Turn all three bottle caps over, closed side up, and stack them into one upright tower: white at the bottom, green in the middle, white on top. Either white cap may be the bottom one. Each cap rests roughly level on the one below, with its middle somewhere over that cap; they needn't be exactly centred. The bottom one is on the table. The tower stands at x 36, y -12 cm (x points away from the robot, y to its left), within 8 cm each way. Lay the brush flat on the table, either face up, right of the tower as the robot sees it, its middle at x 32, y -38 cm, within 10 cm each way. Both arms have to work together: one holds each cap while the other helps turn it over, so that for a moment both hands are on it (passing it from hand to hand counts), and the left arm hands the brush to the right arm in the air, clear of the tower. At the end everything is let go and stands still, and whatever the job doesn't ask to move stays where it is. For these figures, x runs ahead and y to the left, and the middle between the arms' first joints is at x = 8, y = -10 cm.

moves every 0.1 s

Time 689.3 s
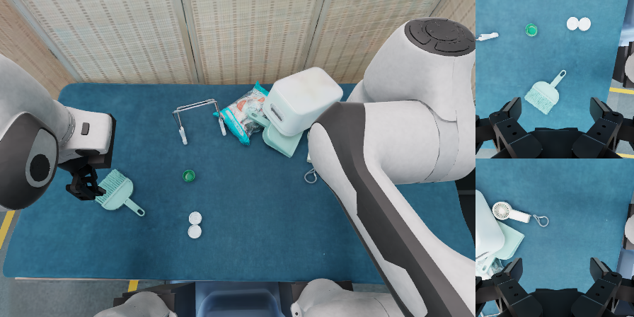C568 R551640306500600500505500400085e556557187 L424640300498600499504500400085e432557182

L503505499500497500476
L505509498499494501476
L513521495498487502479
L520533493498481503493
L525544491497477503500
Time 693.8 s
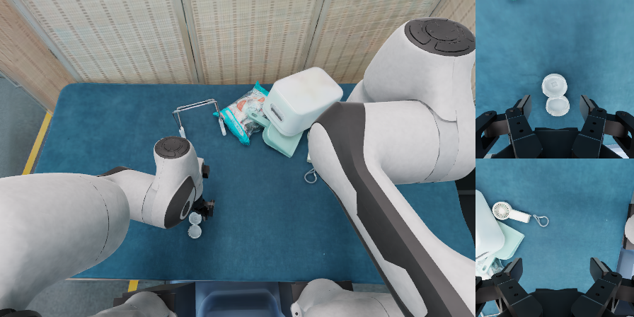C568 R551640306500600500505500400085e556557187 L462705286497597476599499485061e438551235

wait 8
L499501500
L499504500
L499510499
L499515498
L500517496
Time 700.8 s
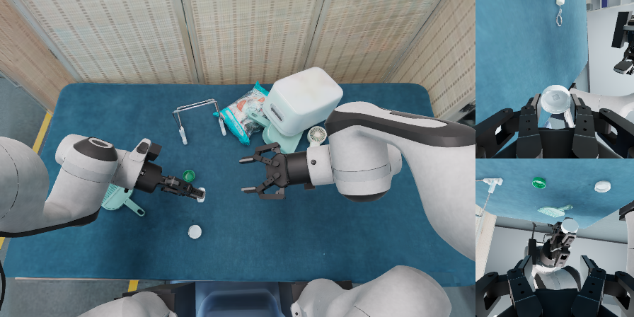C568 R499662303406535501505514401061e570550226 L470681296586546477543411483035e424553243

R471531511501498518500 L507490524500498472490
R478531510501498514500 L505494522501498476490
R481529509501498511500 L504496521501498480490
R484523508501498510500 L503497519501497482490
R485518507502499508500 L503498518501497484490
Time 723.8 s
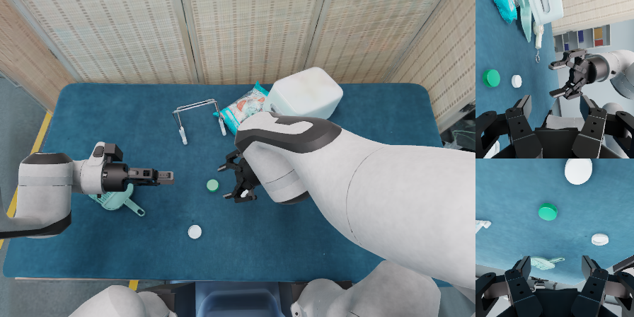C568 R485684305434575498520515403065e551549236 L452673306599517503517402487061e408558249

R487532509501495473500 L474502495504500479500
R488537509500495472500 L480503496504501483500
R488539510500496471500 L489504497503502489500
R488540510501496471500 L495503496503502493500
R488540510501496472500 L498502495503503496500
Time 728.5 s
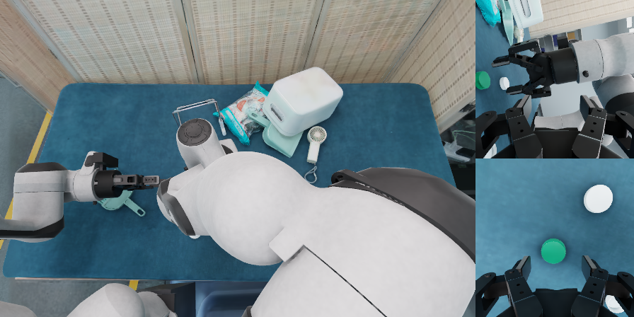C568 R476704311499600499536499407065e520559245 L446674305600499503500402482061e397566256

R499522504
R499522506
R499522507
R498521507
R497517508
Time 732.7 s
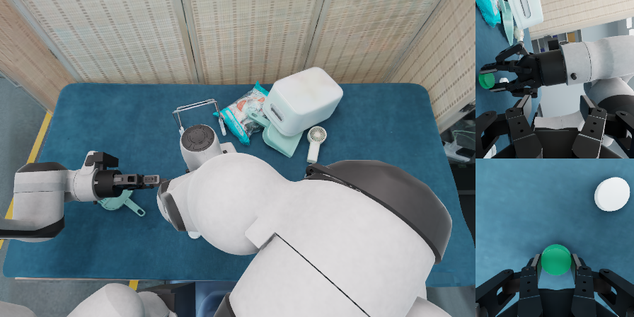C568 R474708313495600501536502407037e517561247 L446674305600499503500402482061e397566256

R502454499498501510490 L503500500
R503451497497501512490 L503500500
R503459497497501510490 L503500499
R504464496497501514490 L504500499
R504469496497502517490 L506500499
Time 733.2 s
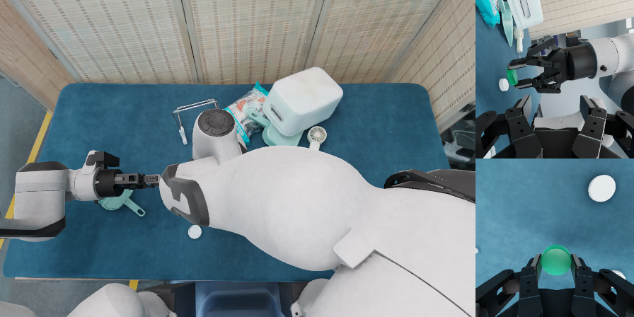C568 R473694313481598499534506406037e531554243 L447674305600499503500402482061e397566256

R504476495497502521490 L508501499
R504481494497502524490 L509501498
R502484494497501525490 L510501498
R501485494497501526490 L511500498
R499484495497501526490 L511500498
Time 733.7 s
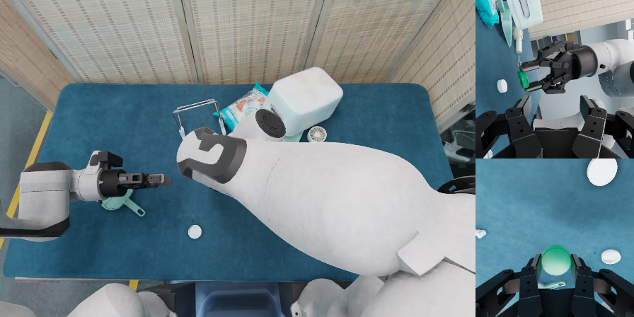C568 R475689310452587496529512405037e538552241 L449674306600499503499401483061e397566256

R498482496497502527490 L512500498
R498481497497502527490 L513500498
R499480498497502527490 L513500498
R500480499497502528490 L514500498
R500480499497502528490 L514500498
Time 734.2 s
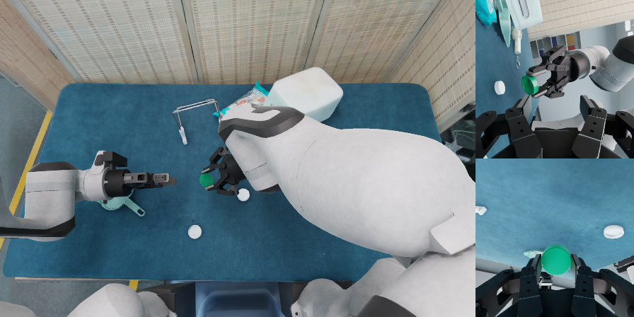C568 R474684308425566494522516404037e542551243 L453674306600498504499401484061e398565257

R501481500497502528490 L513501498
R501484500498503527490 L513501497
R502487501497503527490 L511501497
R502491501497502526490 L511500497
R503493502497502525490 L510500498
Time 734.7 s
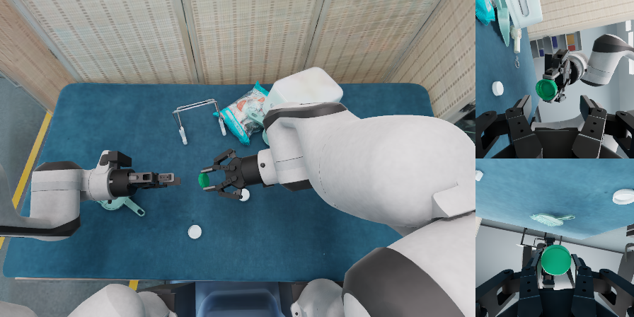C568 R474677305407535495512519403037e543553247 L456674306600498504499401484061e399565257

R503495504497502524490 L509500498
R503499505498502518490 L508500498
R503499504498502518490e484519538 L507501497
R502497504497501519490e485522540 L507501497
R501496504497501518490 L507501497
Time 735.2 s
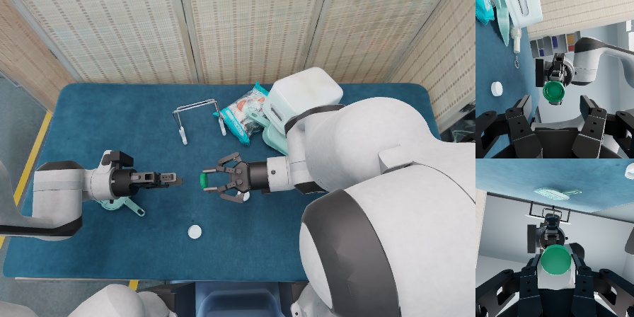C568 R475674304401510497505519402037e538557257 L457674306600498504499401484061e400565257

R501498506497501515490 L506500498
R499502507498500509490 L506500498
R497503507499499505490 L505500498
R497502507499498503490 L505500498
R497501507 L505501498
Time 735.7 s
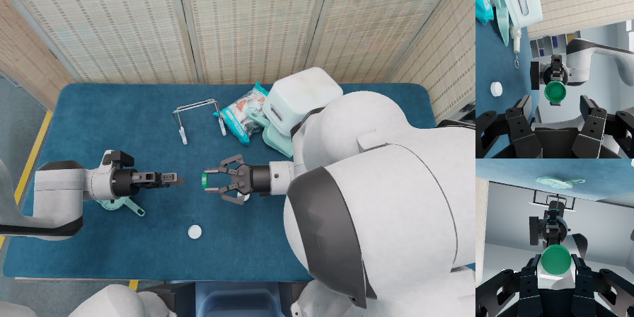C568 R476673304400501499502518402037e536561263 L457674306600498504499401484061e400565257

R498501507 L504501498
R499502506 L502501498
R500503504
R500503501 L498501499
L498500500
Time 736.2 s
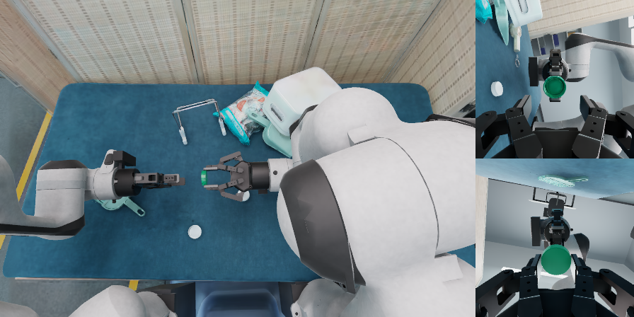C568 R475674306400500498502518402037e535562265 L459674305600500503500402482061e401564257

hold
R500498499
R500497499
R501497499
R501497499
R501497499
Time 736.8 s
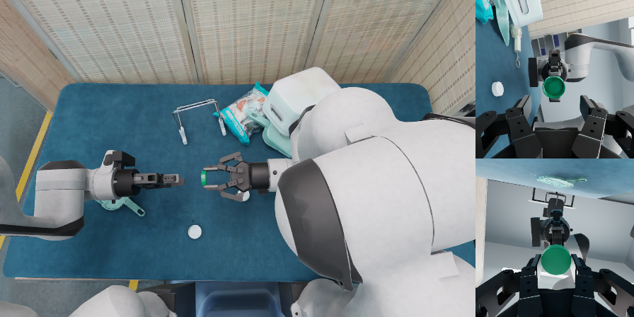C568 R475674306400500498502517401037e534563266 L458674305600500503500402482061e401564257

R501497499
R501497499
R501497499
R501497499
R501498500
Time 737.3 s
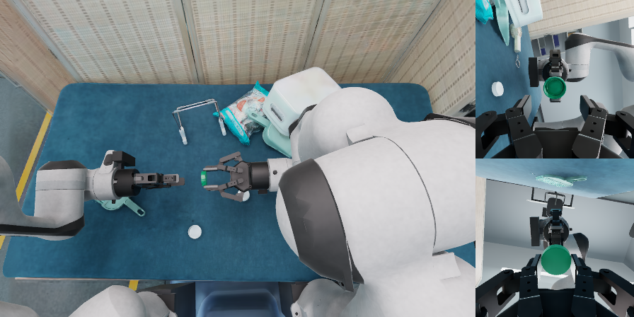C568 R475674306400499497503517401037e534563265 L458674305600500503500402482061e401564257

hold
hold
L505500500
L510500500
L519501500
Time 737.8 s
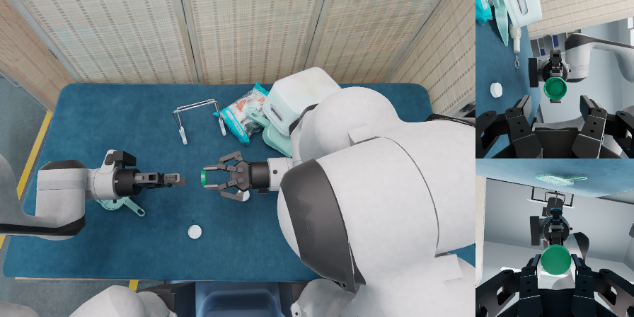C568 R475673306400499497503517402037e535562265 L460674306600499503500402483061e402564258

L525502500
L522503500
L520505499
L516506500
L513506500
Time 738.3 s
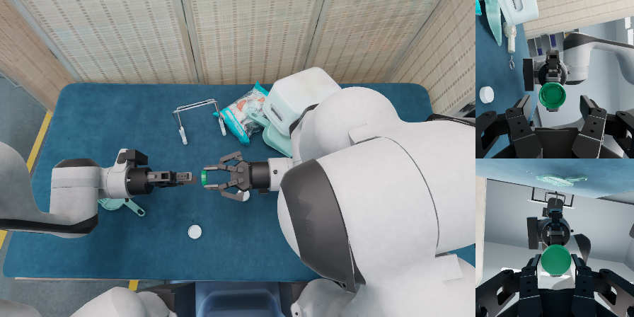C568 R475674306400500497503517401037e535562265 L467673306600497503498402483061e404564259

L512506500
L510506500
L510506500
L510506500
L510506500
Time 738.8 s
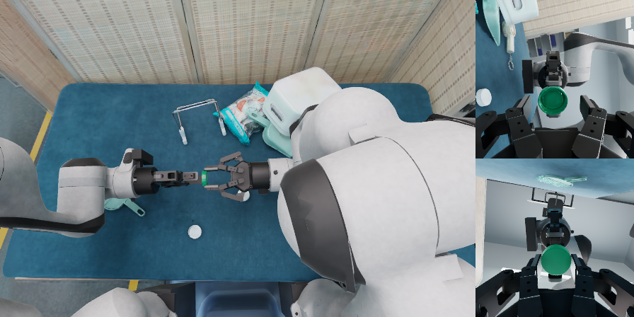C568 R475674306400500497503517401037e535562265 L471673306600497503498401483061e405564260

L508505500
L505505500
L502505500
L501505500
L501505500
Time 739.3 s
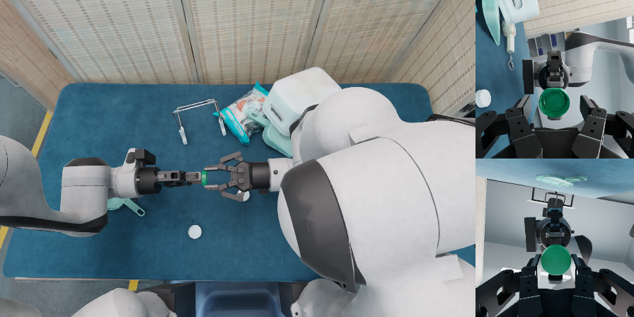C568 R475674306400500497503517401037e535562265 L473674306600498503499402483061e406564260

L501504500
L501502500
L500501500500500501460
L499500500500500501460
L499500500500500500460
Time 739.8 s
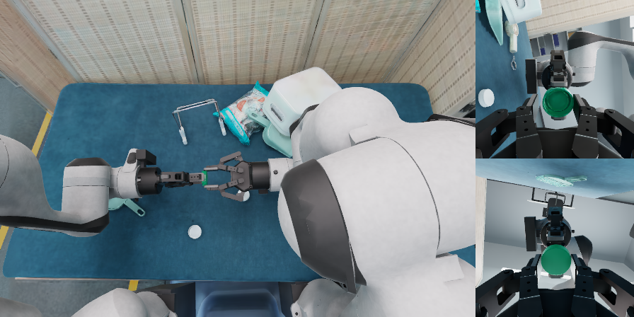C568 R476674306400500497503517401037e535562265 L473675306600500503500402482040e406564260

L499499500500500500460
R498498499 L499500500500500500463
R498498499 L499500500500500500463
R498498499 L499500500500500500463
R498498499
R498498499
R498498499
R498498499
R498498499
R498498499
R498498499
R499498499
R499498499
R499498499
R499498499
R499498499
R499498499
R499498499
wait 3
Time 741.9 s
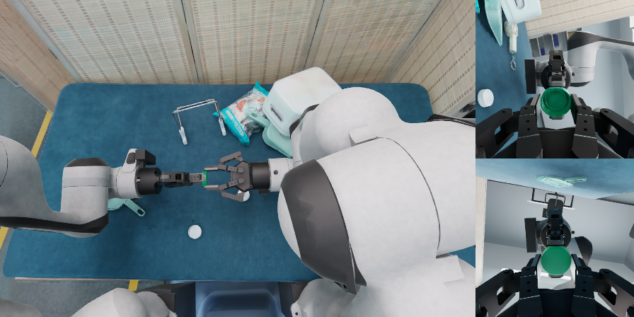C568 R475674306400500497503517401037e535562265 L473674306600499503500402482037e406564259

L500501500499500500524
L500501500499500500524
L500501500499500500524
R500502501 L500501501500500500517
R503507503500501497490 L500501501500500500506
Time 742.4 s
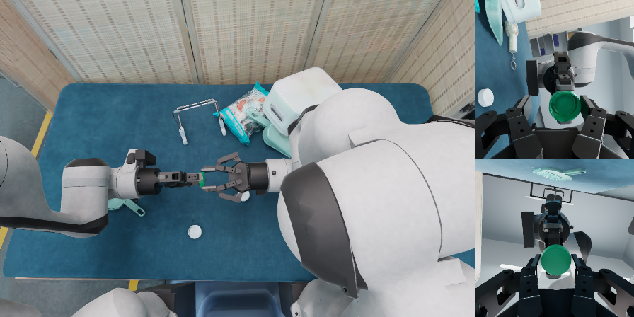C568 R474672304400497496504517402037e535562264 L473675306600500503500402482061e406564259

R505509505500502497490
R505509505500502497490
R505508506500502497490
R504506506500502498490
R504504505
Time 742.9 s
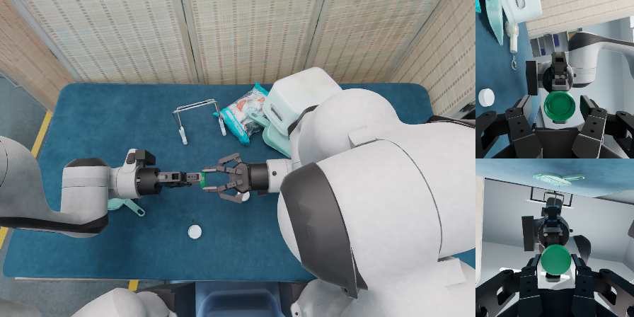C568 R475673305400500496503517402037e535562264 L473675306600500503500402482061e406564259

R503502505
R502501503
R504501502500500497490 L497500500498500502500
R506502501500500495490 L494501500497500505500
R511502500500499488490 L490504497494499511500
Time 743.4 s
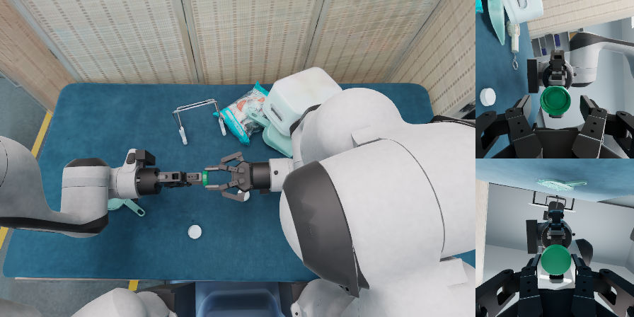C568 R476675306400504499502517402037e536561263 L472676306600501503502401484061e407563259

R515501498500499483490 L486506493492499517500
R516501494499498479490 L487508486490499522500
R515499491499498477490 L489508479489499526500
R512499488499497476490 L493510473488499528500
R511500487499497475490 L496511470488500529500
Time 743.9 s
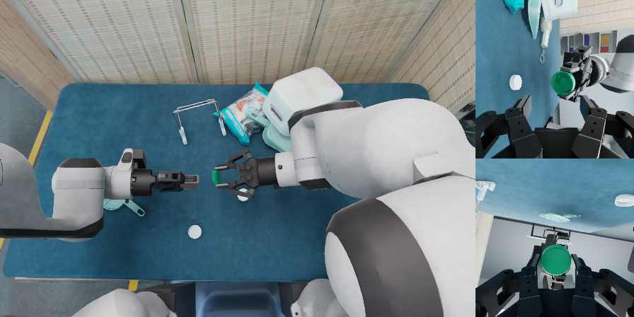C568 R483680308405532500506517402037e543554252 L468681304596526504526404497061e415557250

R510502488499497475490 L498511470488499529500
R510504488499497475490 L498511470488499528500
R510505489499497475490 L497512471488498528500
R509507489499497475490 L495513472488498528500
R509508490499497475490 L494513473488498528500
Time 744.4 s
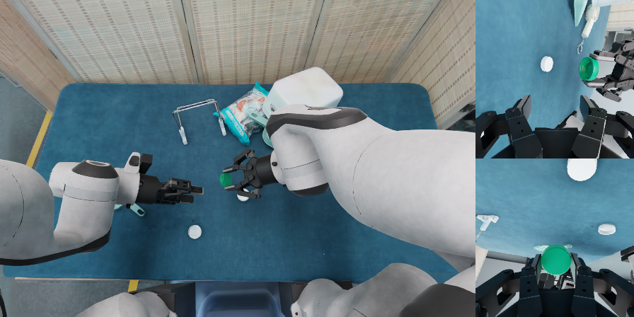C568 R489683307421562500511515402037e551550239 L468687297583556499556418513061e428551236

R509508490499497475490 L494514473489499527500
R509509491499497474490 L493514472489499527500
R509509491499498474490 L492514472489499528500
R509509492499498474490 L491515472488499528500
R509509492500498474490 L490514473488499528500
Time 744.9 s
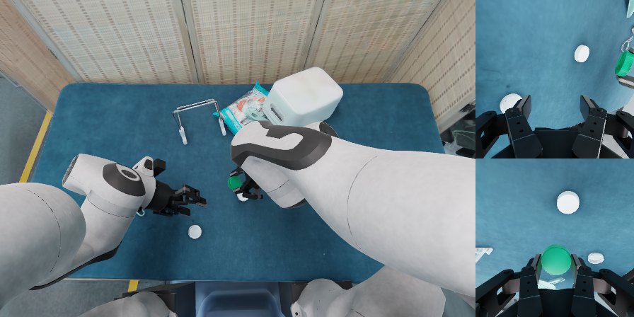C568 R495688306447585499516509402037e552549235 L467694289562578489578442526061e437549227

R510510493500498474490 L490514474489499528500
R510510493500498474490 L490515475489498528500
R510513494500499475490 L490515476490498527500
R510515495501499476490 L490514477491498526500
R508514497501499482490 L491510482493499520500
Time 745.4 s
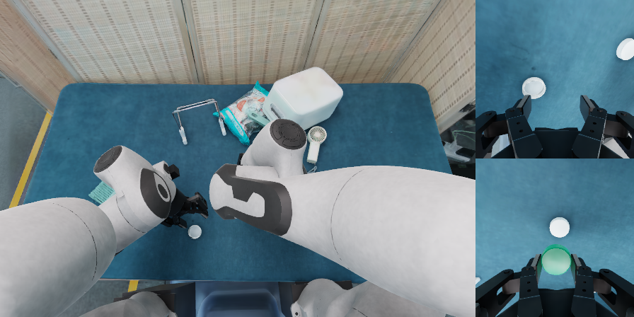C568 R498691304476597500519504402037e550549233 L465699282535591477590474534061e441549224

R506517499500499485490 L491509485495499516500
R504518500500499487490 L491508487496500514500
R503519501500499487490 L491508488496500513500
R501519502500499488490 L492508489496499512500
R499518503500499490490 L493508490496499510500
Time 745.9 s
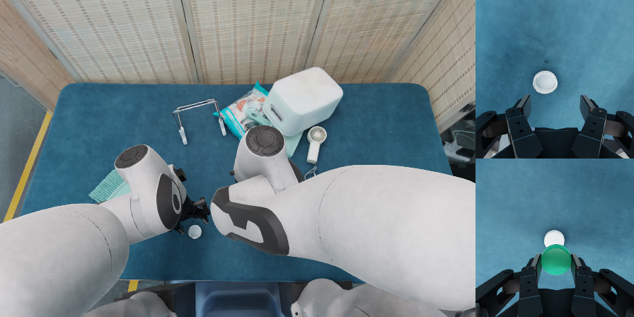C568 R501695303490600500519502402037e547549235 L464701278521594472593490536061e443550223

R497517505500499490490 L493509491496499509500
R497516506500499490490 L493509491496499509500
R497514507499499492490 L494509493496499507500
R497511506499499494490 L496507495497499504500
R497509506499499496490 L497506498
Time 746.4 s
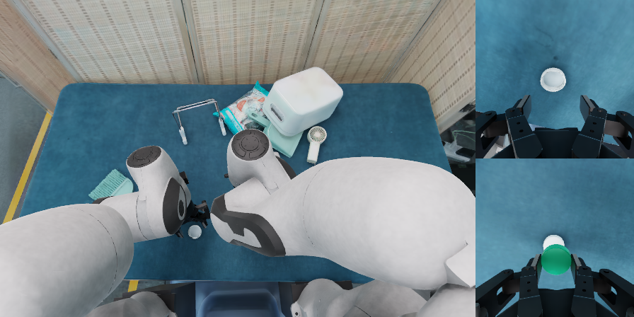C568 R500697303497600501519501402037e545550238 L463702276514594469593498536061e443550224

R498507505499499496490 L497504499
R498506504499499497490 L498504500
R498505504499499497490 L498504500
R498505503499499497490 L499503500
R498504503 L500502500
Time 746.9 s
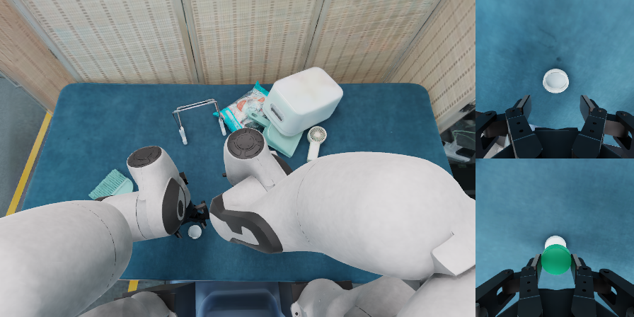C568 R500698304499600501520501402037e543551240 L462703276513594468593500537061e443550226

R499503501
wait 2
R501498499
R501498499
R501498499
R500498499
R500498499
R500498499
R500498499
R500498499
R500501499 L499503499
R500504499 L499506499
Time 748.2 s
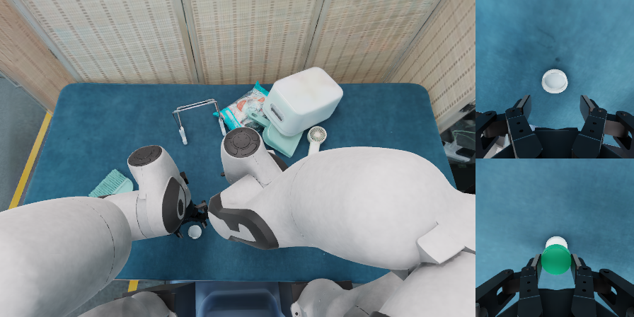C568 R500700304500600500520500402037e542551241 L462703276513594468593499537061e442550227

R500510499 L500513499
R500516499 L500518498
R500517500 L501518497
R500520500 L502518495
R500521500 L502517495
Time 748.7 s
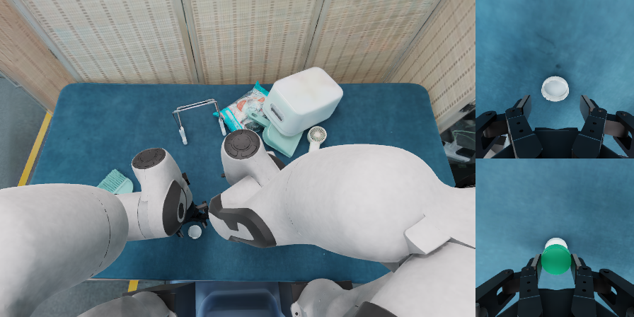C568 R500702304501600500520500402037e540552243 L462707276512594469593500536061e438551234

R499520500 L502515496
R499520500 L501514497
R498516501 L500511497
R498516501 L500511497
R498516501 L499512498
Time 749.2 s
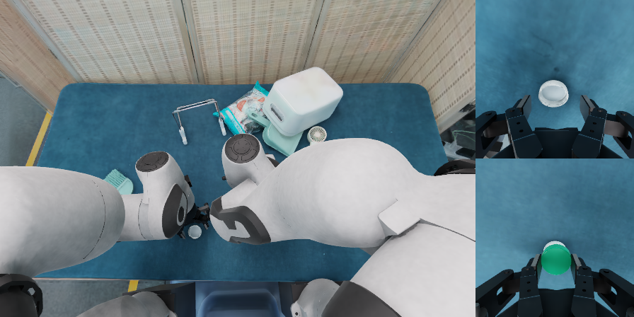C568 R500706304501600500520500402037e538553246 L463711276512594469593500536061e435552241

R498514502 L499510498
R498512502 L499508498
R497509502 L500506497
R497508502 L499504498
R497507503 L499503499
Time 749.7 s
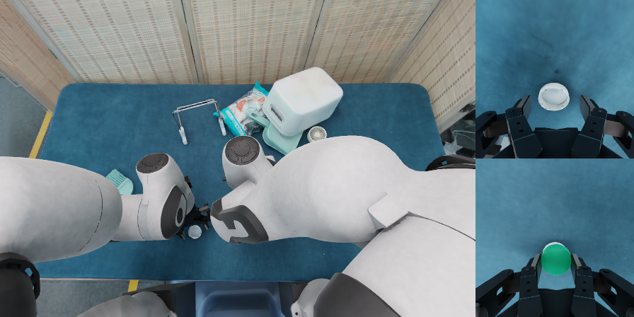C568 R500707304501600500520500402037e537554248 L463713276513594468593500536061e433553244

R497507502 L499503499
R498506501 L499503499
R499503501 L500502498
R499501502 L501501498
R499499501 L502500499
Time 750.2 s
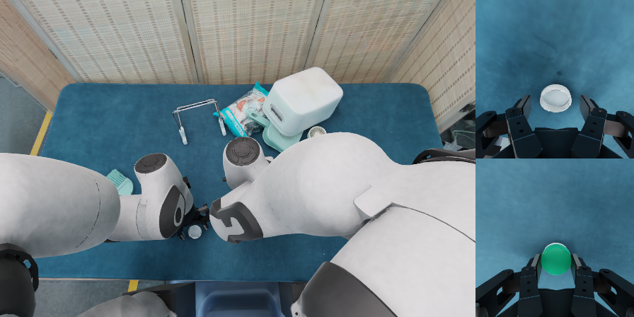C568 R500710304500600500520500402037e535555250 L462713275513594468593500537061e432553245

R499498501
hold
hold
hold
hold
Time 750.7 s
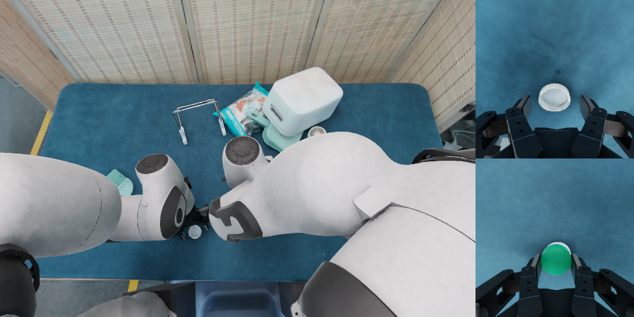C568 R500709305500600500520500402037e535555250 L463713275513594468593499537061e432553245

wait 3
R501499499
R502499499
R502499499500501500528 L499499500500500500460
R502499499500501500528 L499499500500500500460
R501499499500500500528 L499500500500500500460
R501499499500500500521 L499500500500500501460
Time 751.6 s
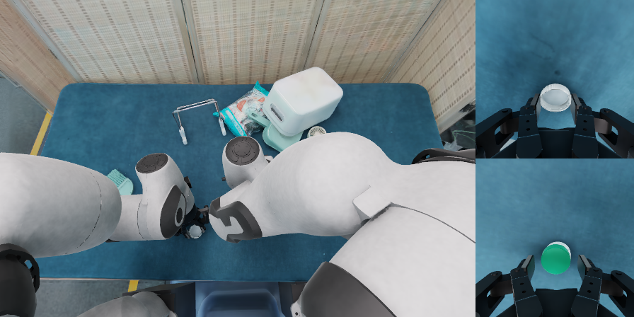C568 R500709305500600500520500402060e535555250 L463713276513594468593499537037e432553245

R501499499500500500510 L499500499500500501463
L499500499500500500463
L499500499500500500463
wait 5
R500493499500500502500 L499496499501501499490
R500488499500500503500 L499492499
